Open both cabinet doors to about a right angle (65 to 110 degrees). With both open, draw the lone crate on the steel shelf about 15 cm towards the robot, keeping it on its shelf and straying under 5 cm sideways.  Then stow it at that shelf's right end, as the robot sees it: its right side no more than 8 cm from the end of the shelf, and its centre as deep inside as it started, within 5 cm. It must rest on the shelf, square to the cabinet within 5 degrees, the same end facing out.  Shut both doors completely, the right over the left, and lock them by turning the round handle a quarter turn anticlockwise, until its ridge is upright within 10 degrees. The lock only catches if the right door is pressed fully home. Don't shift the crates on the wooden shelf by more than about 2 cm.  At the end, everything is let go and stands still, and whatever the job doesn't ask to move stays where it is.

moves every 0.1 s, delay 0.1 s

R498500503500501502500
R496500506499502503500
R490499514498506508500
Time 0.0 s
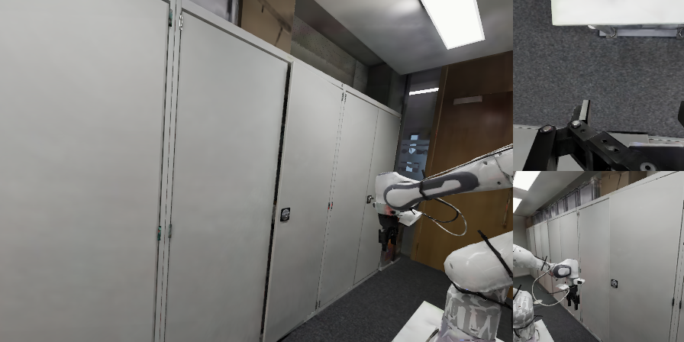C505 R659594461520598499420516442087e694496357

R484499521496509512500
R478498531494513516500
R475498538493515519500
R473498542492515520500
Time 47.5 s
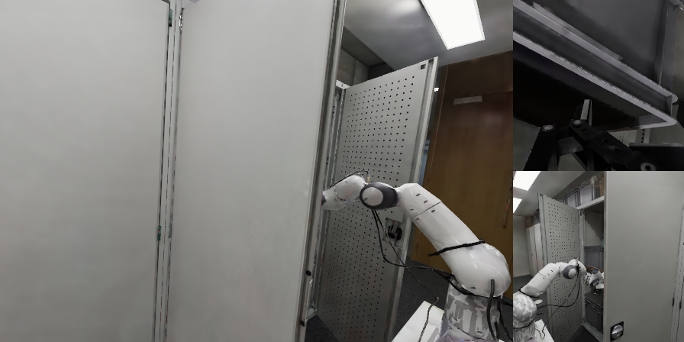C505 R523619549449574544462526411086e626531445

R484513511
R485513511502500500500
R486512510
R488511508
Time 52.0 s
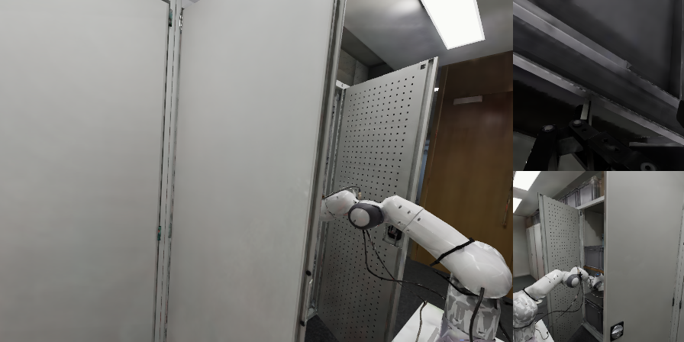C505 R513631557449574543462525411086e619553448

R480525513499503502500
R483528509497505502500
R488537500494506501500
R495545492491507500500
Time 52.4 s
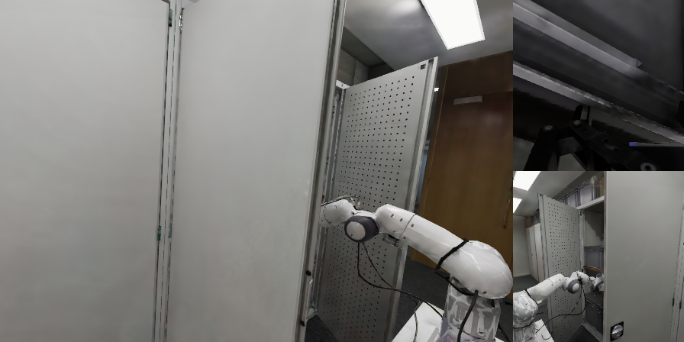C505 R509633561449575542458521412086e618565449

R502553485490508500500
R508561479487508499500
R514567473485509497500e498505497
R514565472486509497500
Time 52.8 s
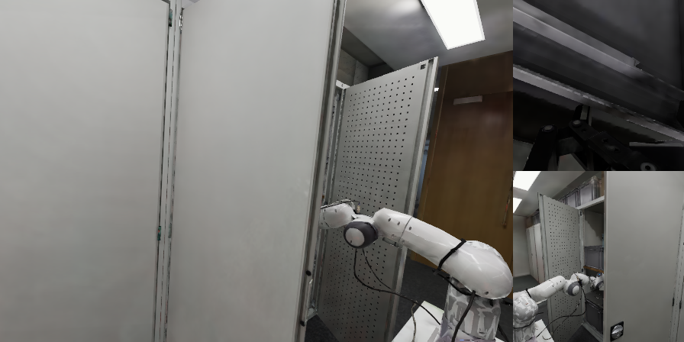C505 R508633561449575542455519413086e618569449

R516563472486508497500
R520567466483508495500
R521565466483507494500
R521564466484505494500
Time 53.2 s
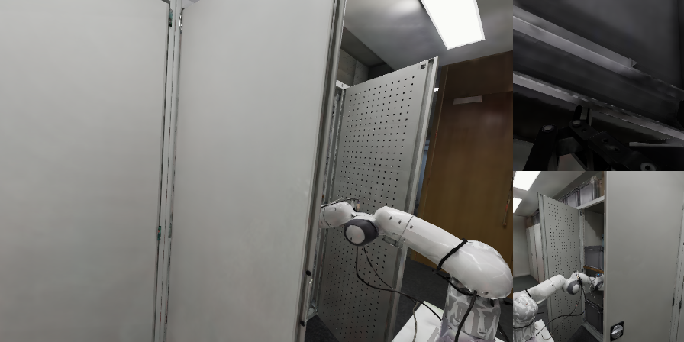C505 R508633561449574544452517414086e617566449

R521563467485504493500
R519563468487503493500
R519561469487502494500
R524558463486503491500
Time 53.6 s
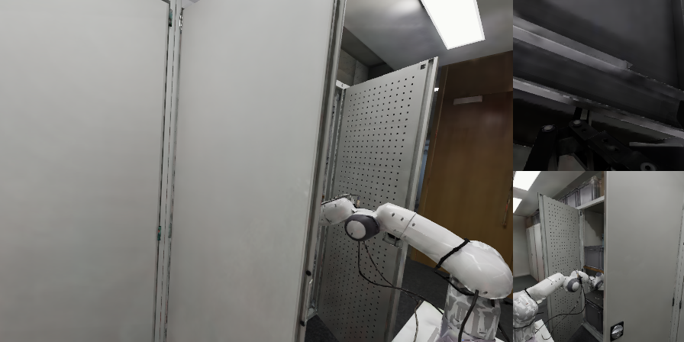C505 R510632559450576543450515415086e618561448

R523557463486503491500
R528555458485503489500
R526554460486503490500
R530550456486504488500
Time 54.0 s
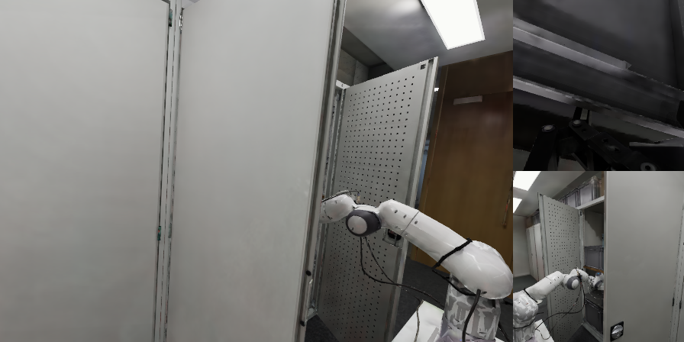C505 R512632557452578541450514415086e618556448

R534546452486505486500
R533545454486505486500e495470485
R539541446485505483500e495459479
R536541450486505485500
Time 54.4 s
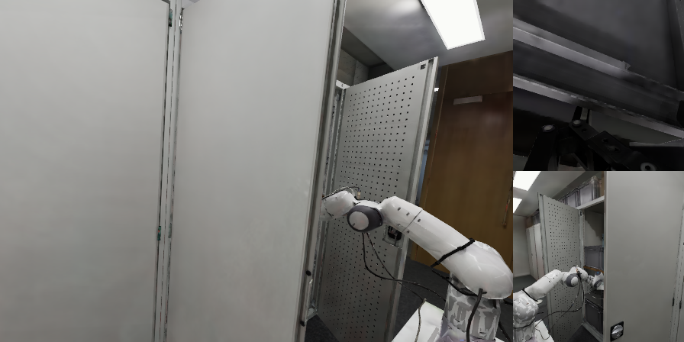C505 R514632554455580540450514415086e618551446

R540539447485506483500e495463479
R539540448485506483500e495465479
R542537444485506482500
R542532445486506482500
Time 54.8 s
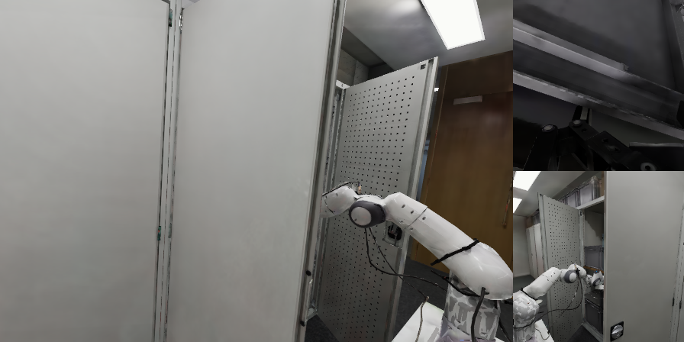C505 R518633549462585537449515415086e617545443

R546531444486506482500e498464476
R544531445486506482500e498465476
R543528444487506484500
R535526455489505488500
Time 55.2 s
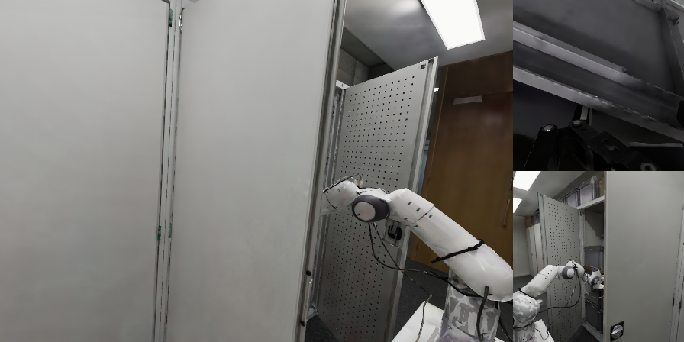C505 R524633541471590534449515415086e617537439

R532527460491504490500
R532528461492504491500e501481486
R534528457492504491500
R529529461492504493500
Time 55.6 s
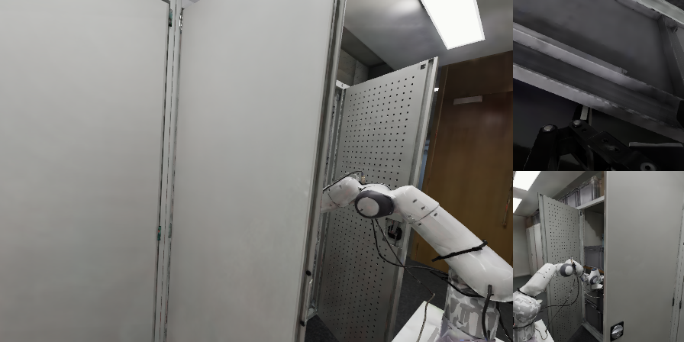C505 R528633537475592532449515415086e617533437

R526529465493504494500
R524528468494504495500e500489490
R524529467494504495500
R524528467494504495500
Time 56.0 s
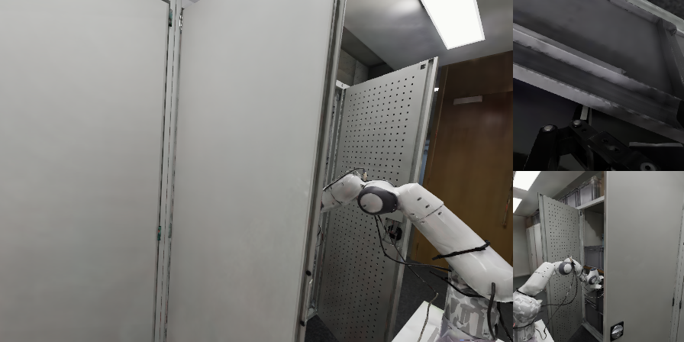C505 R531634533477592531449515415086e618529434

R521527470494504495500
R520529472494504495500
R519527474494504495500
R517527476495503496500
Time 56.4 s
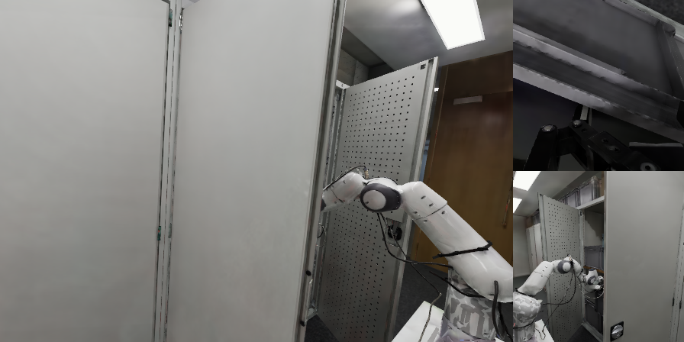C505 R533634530477593530449515415086e619526433

R515528478495503496500
R514527480495504496500
R513525481495504496500
R500500500500500500500
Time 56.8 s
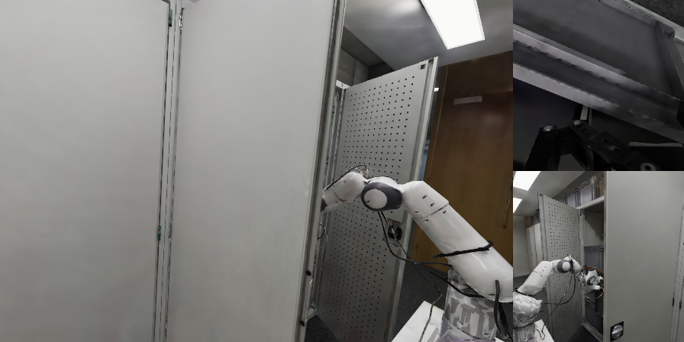C505 R534634529478593530449515415086e620525432

hold
R500501499
R500502498
R500502499
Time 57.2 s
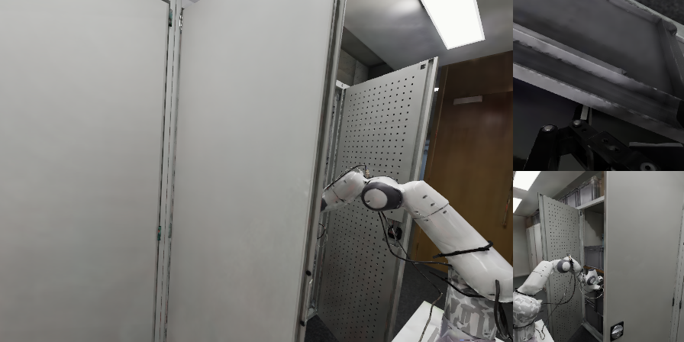C505 R534633529477592531449515415086e620525432

R500502498
R500502499
R500502499
R500502499
R500502499
R500502499
R500502499
R500502499
R502502500
R503504501
R506505505500501497500
R510506509500502496500
R515508515500503495500
R518509520500503495500
R522508525500504495500
R525508530500504495500
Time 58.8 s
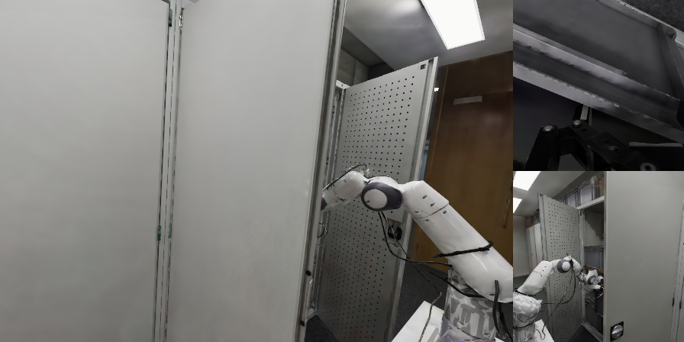C505 R535634529480594529450515415086e620525432

R527509535500504495500
R531508540499505495500e504514518
R535508545499505495500
R533509548500505497500
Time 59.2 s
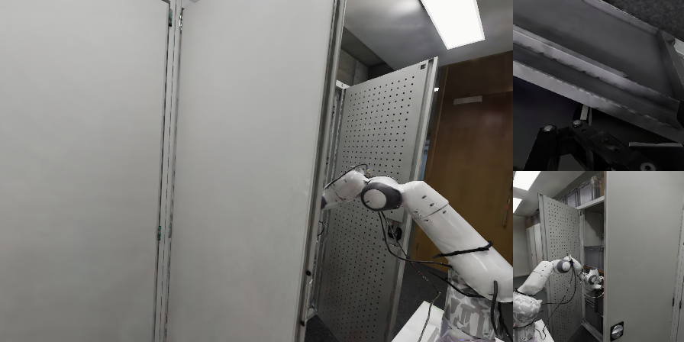C505 R539634531484595526451515414086e620525433

R529511548501506499500
R526509546502506500500
R524506543502506501500e506515520
R526507547503506501500
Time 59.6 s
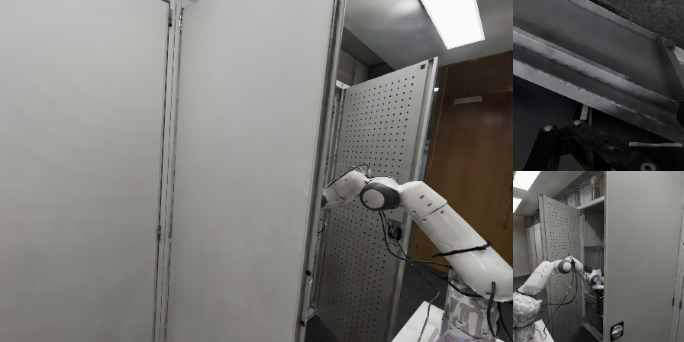C505 R545634536487596525452515414086e622525436

R527507549503506502500
R531507554503506502500e510518525
R535505559504506503500
R536505561504507503500e513518528
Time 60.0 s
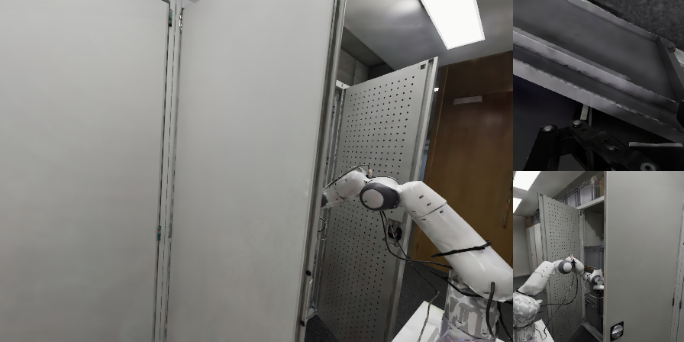C505 R548634538487596524452515413086e623526437

R539505565505507504500
R536506563505507504500
R529503556505508505500e512517525
R529503558506507505500
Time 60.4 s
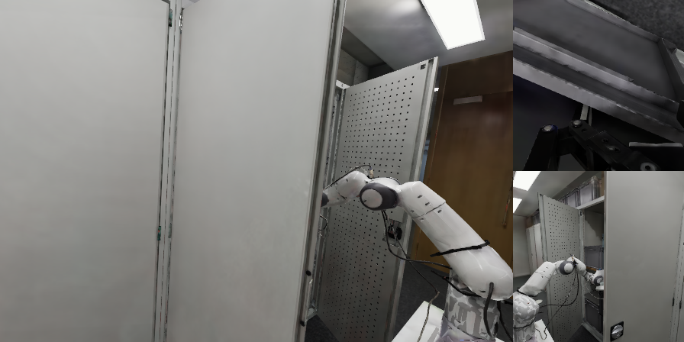C505 R555634545488596524453516413086e625526440

R528505556506507505500
R525506552505507505500
R525503552506507505500e511518523
R530502556506507505500
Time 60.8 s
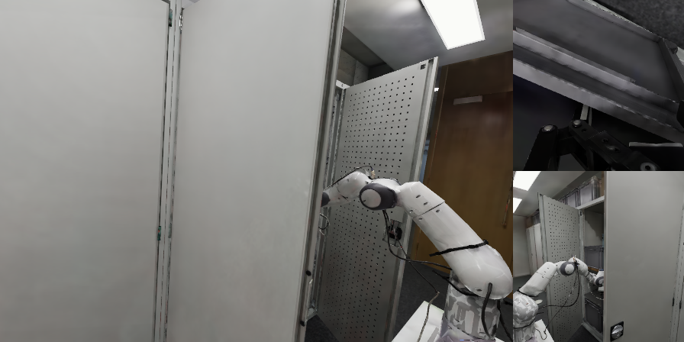C505 R560634551487596525453516413086e627527443

R532502557506507505500e515518525
R537501561506507506500e517519527
R538498560506508506500e519516526
R541500564506508506500
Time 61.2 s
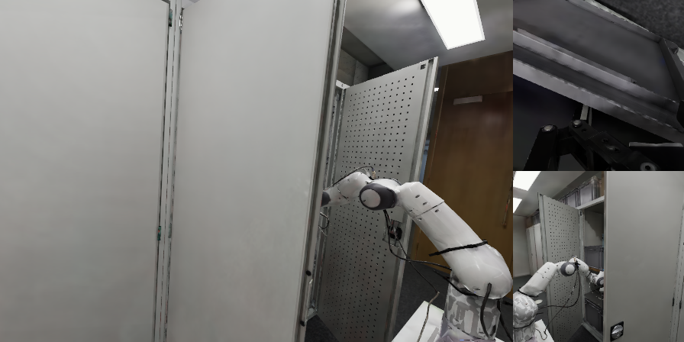C505 R564634554487596525454516413086e629527444

R539501562506509506500e518520527
R500500500500500500500
R500500500
R495500495
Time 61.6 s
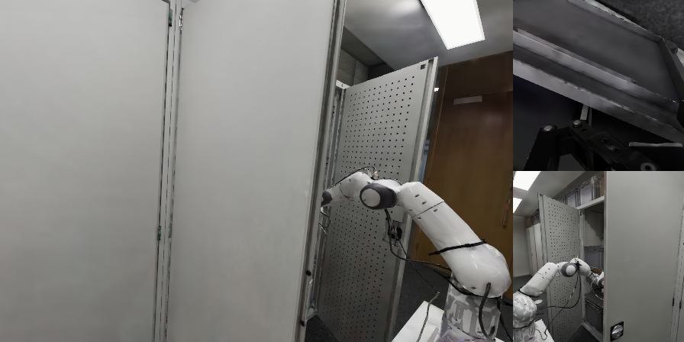C505 R567634557487596524455516412086e631528447

R494500495
R494500495
R494500495
R494500495
R494500495
R494500496
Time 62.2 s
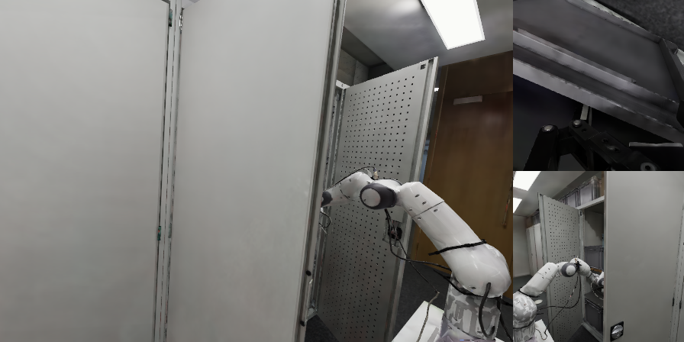C505 R567634557487596524455516412086e631528447

R495500496
R495500497
R495500497
R495500497
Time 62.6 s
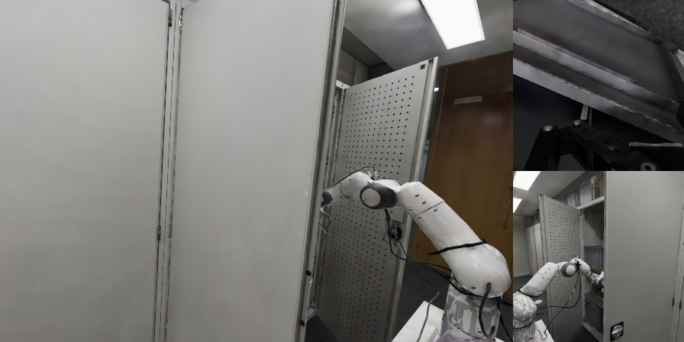C505 R567634556488596524454516412086e631528447

R496499498
R497499498
R497499499
R497499499
R497499499
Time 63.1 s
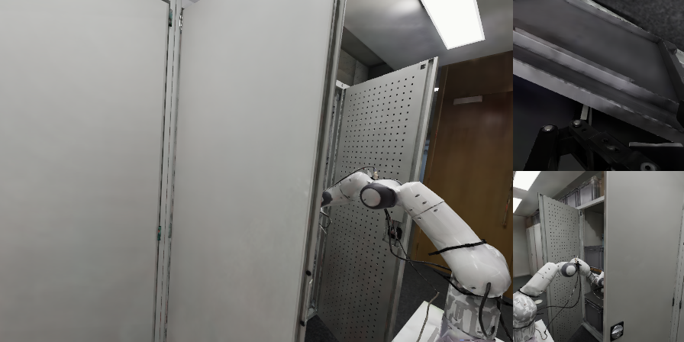C505 R567634556488596524454516413086e631528446

R498499500
R498499500
hold
hold
hold
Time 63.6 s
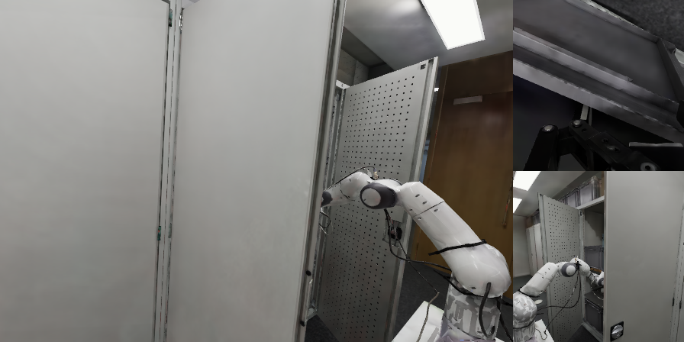C505 R566634555488596524454516412086e631528446

hold
hold
R501500502
R502500503
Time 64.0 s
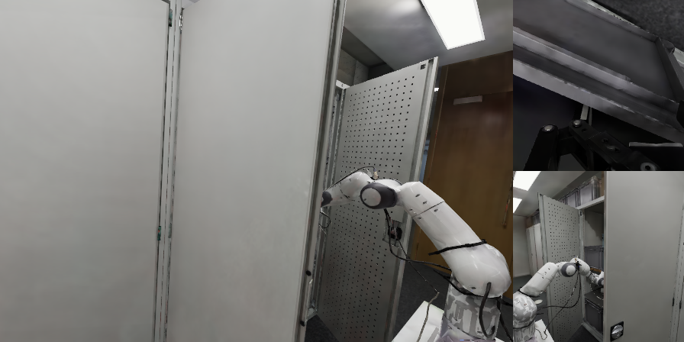C505 R566634555487596523454515412086e631527446

R502500503
R502500503
R504499505
R505499506
R508499510501501501500
R511499514501502501500
R515500519502504502500
R519501524502505502500
R524501530502507503500
R528500535503508503500
R531502540503509503500
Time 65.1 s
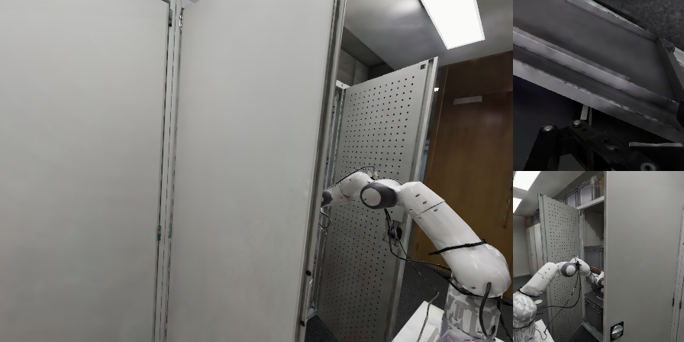C505 R566634556487596524454515412086e631527447

R533501542504509504500
R533501544504509504500
R532502545504509504500
R531501544503508504500
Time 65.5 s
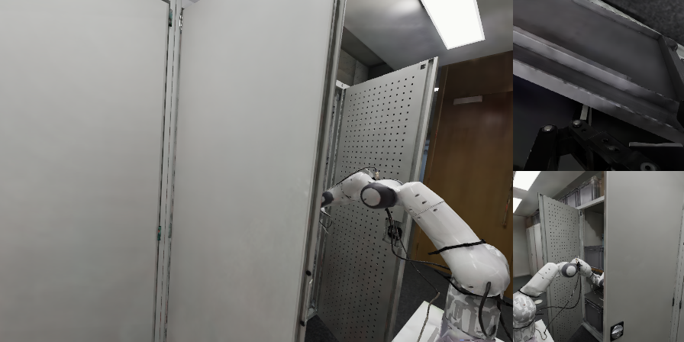C505 R572634561486596526453517413086e633528448

R530503545503508504500
R532502547503508504500e513519521
R536503552504508505500
R538503553503508505500
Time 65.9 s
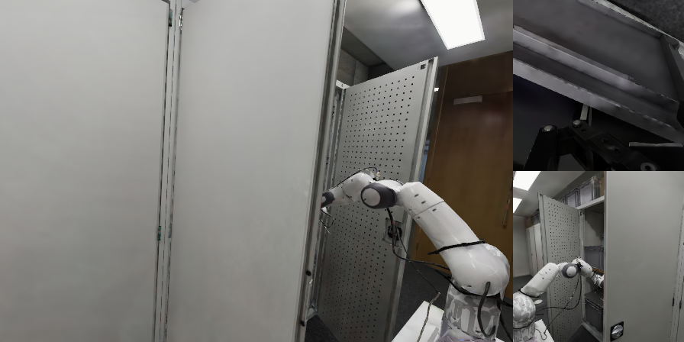C505 R575634564486595527453518414086e635528450

R536503551503508505500e515523523
R539502555503508505500
R540504555503508504500
R539501552503508504500e517525523
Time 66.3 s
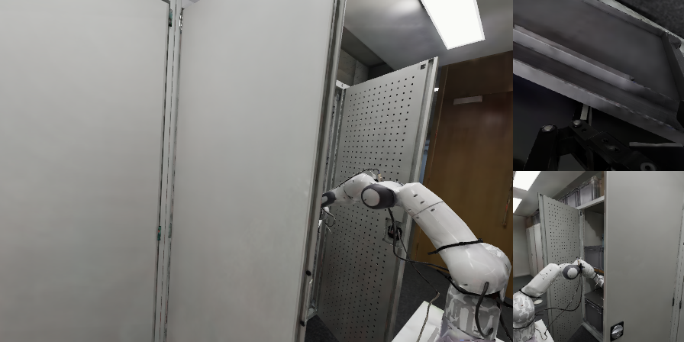C505 R580634569485595528453518414086e637530452

R543503557503508504500
R543501555503509504500
R538503550502509504500
R536504549502508504500e516530523
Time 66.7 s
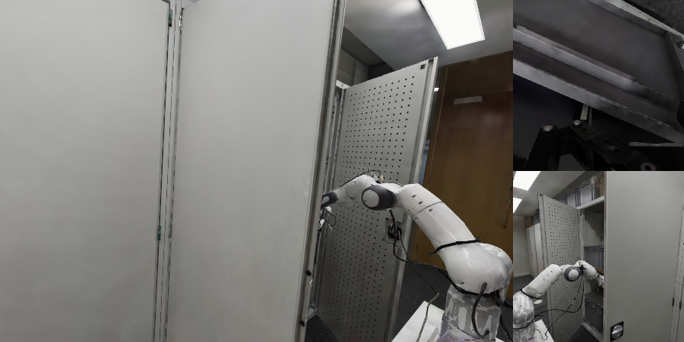C505 R586634575484594529453519414086e640532455

R541503554502508504500
R542505554502508504500
R540503549502509504500e518532522
R543504554502508504500e519537525
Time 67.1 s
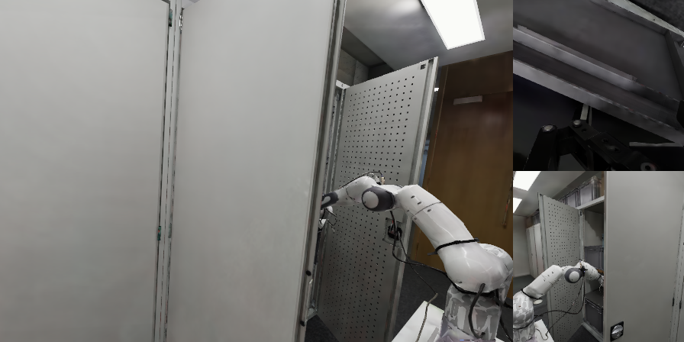C505 R590634580483594530453519414086e642534457

R543506553502508504500
R536504544502509504500e516531519
R535505545501508504500e516535521
R535505544502508504500
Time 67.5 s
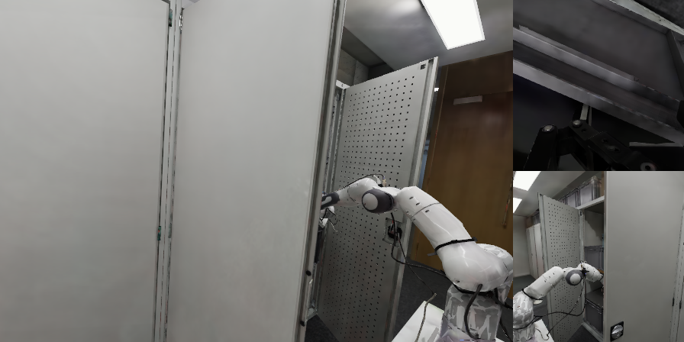C505 R595634586483594531453520414086e644537460

R531507539501508504500
R524508532501508504500
R522508528500508504500e509528513
R523507529500508504500
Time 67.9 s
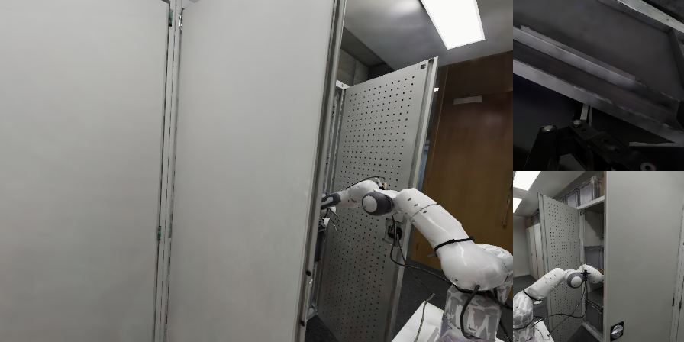C505 R599634590483593532452520415086e646540462

R524506529500507504500
R522507526500507504500
R522507525500507503500e510526512
R523507526500507504500
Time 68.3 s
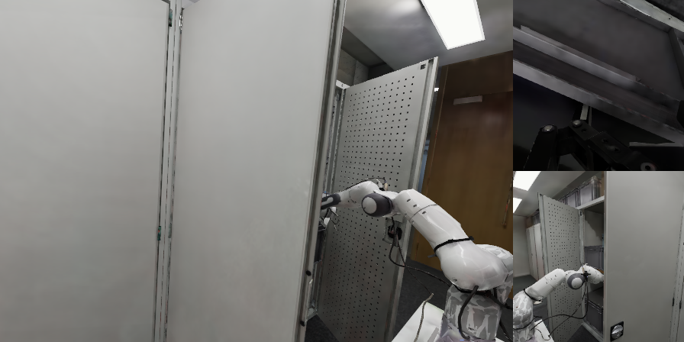C505 R601634592482593532452520415086e647542463

R522507524500507503500
R520508522500507503500
R518508520500507503500
R517509519500507503500
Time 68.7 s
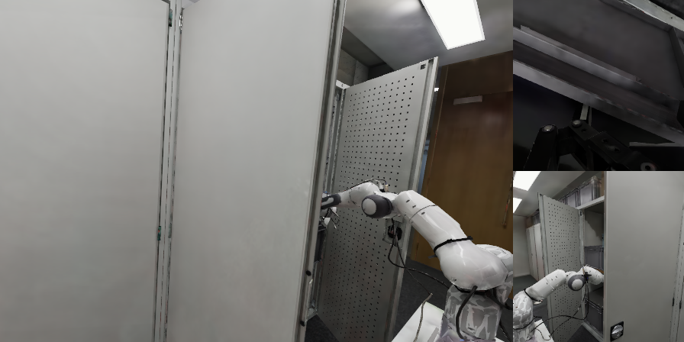C505 R602634594482593533451520415086e648544464

R500500500500500500500
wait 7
R499498502501499502500
R498497505503499504500
R494494513507497508500
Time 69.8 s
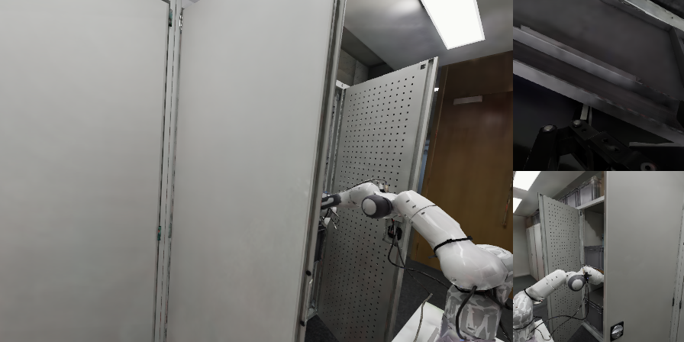C505 R602634594482593533451520415086e648544464

R490491520511496511500
R487488529516496513500
R485486535519496514500
R486485541521498514500
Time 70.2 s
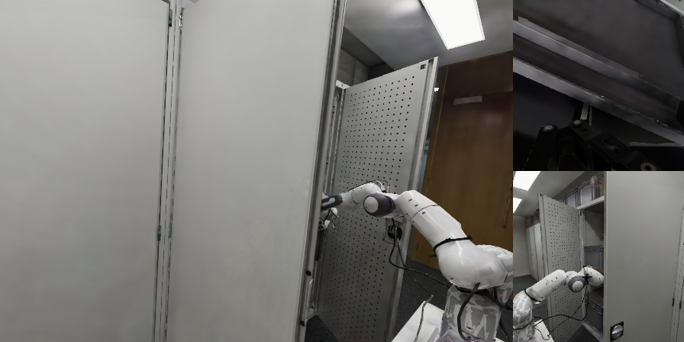C505 R599634597473588539452523415086e651544465

R489484546522500514500
R493484549522503513500
R497486551522506511500
R501488544518506508500
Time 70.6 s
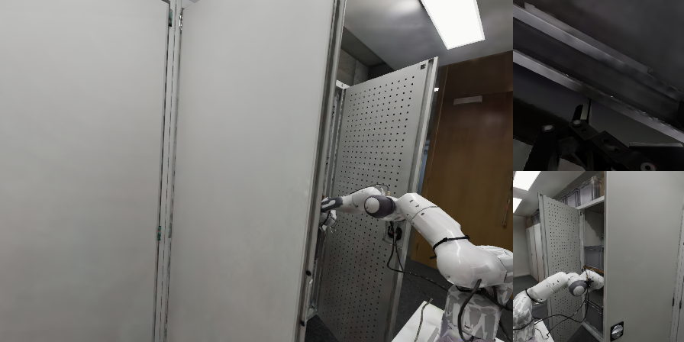C505 R594631604463577553449531420086e653548467

R503488541517507506500
R504488538516508504500
R504488535516508503500
R503490530513507502500
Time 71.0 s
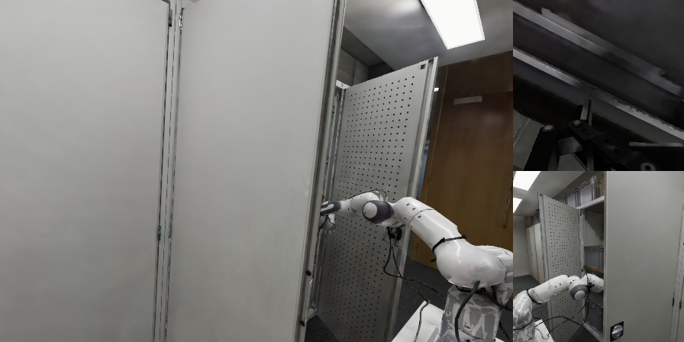C505 R594630611463568564443538427086e652555468

R502491528512507502500
R501491527511507502500
R500492527511508502500
R499493526511507502500
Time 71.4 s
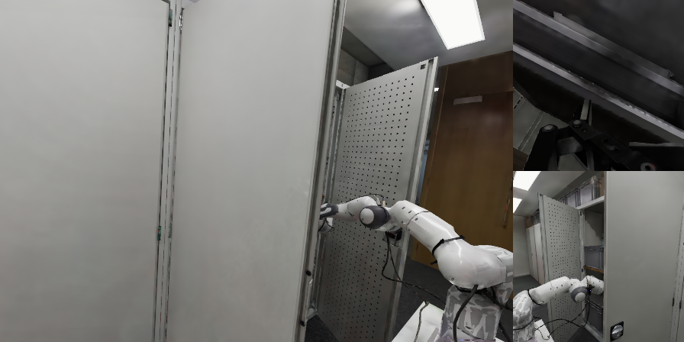C505 R594629615466563570439542433086e649561468

R497492522511506502500
R495493519510505502500
R496493515509504501500
R496492511507502501500
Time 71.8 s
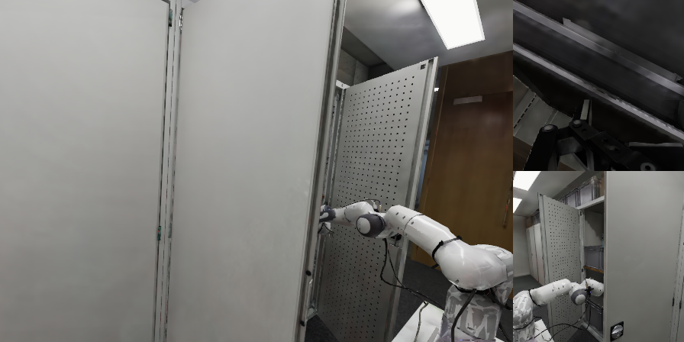C505 R594629619470558575435545439086e646568467

R496492508506501501500
R498492506505501501500
R500500500500500500500
hold
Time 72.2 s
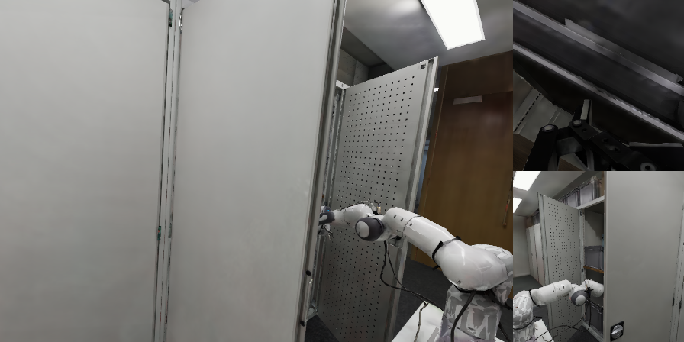C505 R594629619471557577434546441086e646571467

hold
hold
hold
R501499501
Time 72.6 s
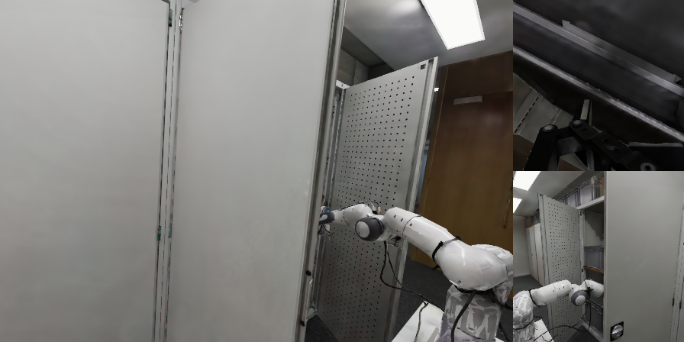C505 R594629619471557577433545441086e645571467

R501498501
R501498501
R502498501
R502499501
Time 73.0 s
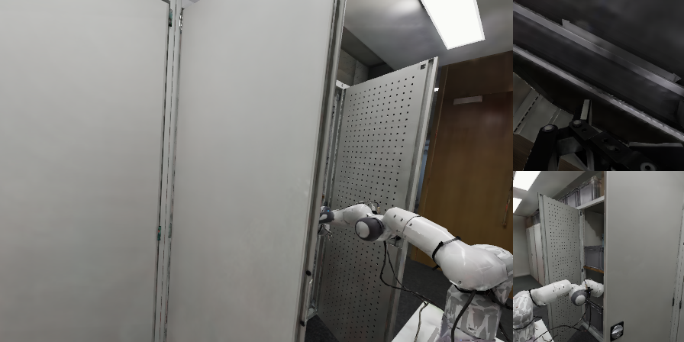C505 R594629619471557577434546441086e645571467

hold
hold
hold
hold
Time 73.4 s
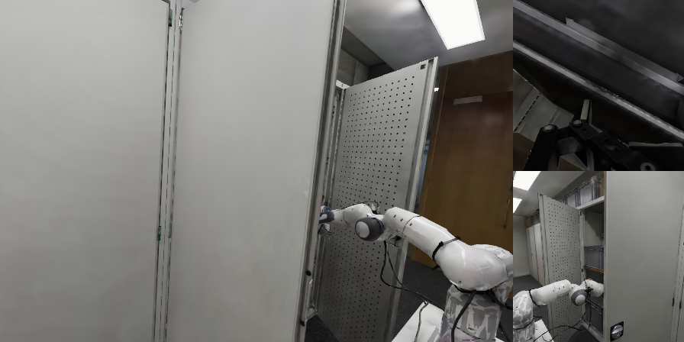C505 R594628619471557577434546441086e645570467

hold
R501499497
R502497494
R505490486
R508484478
R509478466498501502500
R509475456496501503500
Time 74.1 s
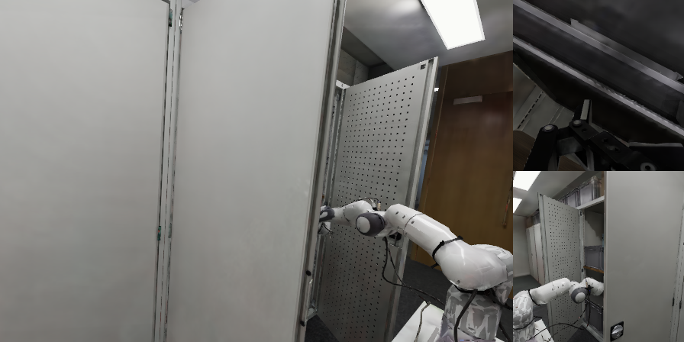C505 R596626617471556578434547442086e646564467

R507479458495501502500
R504480452492502503491
R502481447491504505491
R501483448491504506493
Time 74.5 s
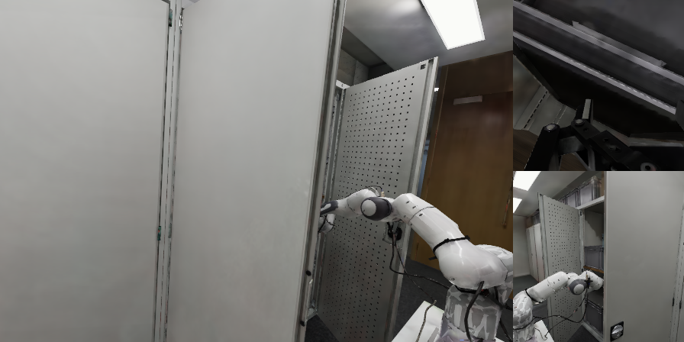C505 R598620609472558576431543442080e648547465

R500483445489506507489
R499482443488507509489
R499482443487508510492
R497481441486509510489
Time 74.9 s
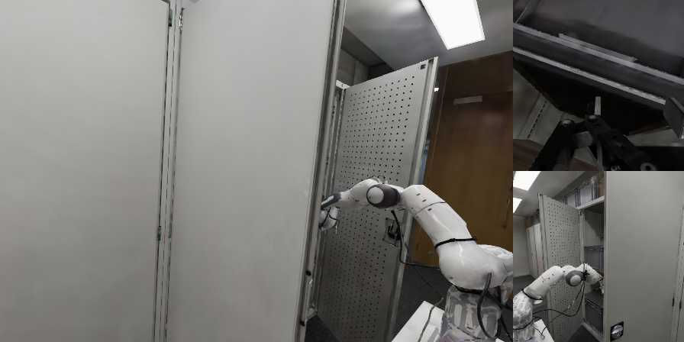C505 R598616596472563572425532442065e648532459

R496482440486509510489
R495482441486508510489
R496482442486508510484
R498482442485509510489
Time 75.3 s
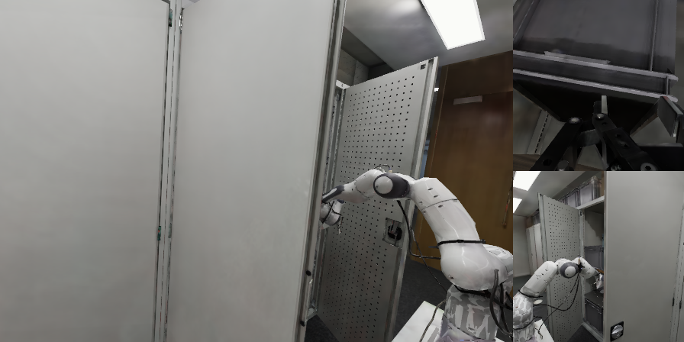C505 R597611582471569566418518446052e648519450

R499483444486509510492
R498482444486509510490
R496482443486509510490
R496482445486509510490
